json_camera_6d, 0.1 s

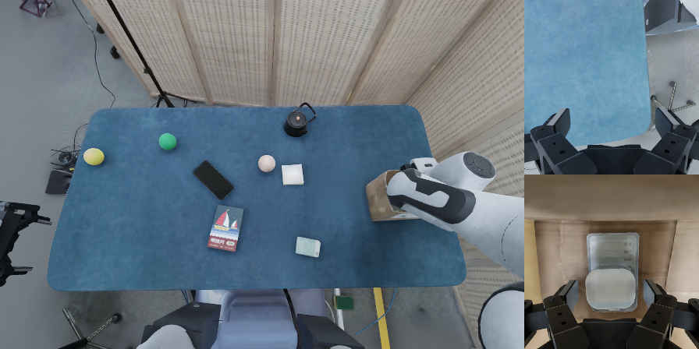R 472 95 816, 0 36 93, 100 -6 2, 66. L -468 146 487, 0 36 93, -11 93 -36, 85. Camera 833, 0 -36 -93
{"right": {"position": [0.472, 0.095, 0.816], "rotation": [-0.058, -0.933, 0.356, 0.998, -0.055, 0.018], "gripper": 0.066}, "left": {"position": [-0.468, 0.146, 0.487], "rotation": [0.994, 0.105, -0.039, -0.112, 0.926, -0.361], "gripper": 0.085}}

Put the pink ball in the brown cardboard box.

{"right": {"position": [0.472, 0.094, 0.810], "rotation": [-0.058, -0.932, 0.357, 0.998, -0.056, 0.016], "gripper": 0.066}, "left": {"position": [-0.467, 0.146, 0.487], "rotation": [0.994, 0.105, -0.039, -0.112, 0.926, -0.361], "gripper": 0.085}}
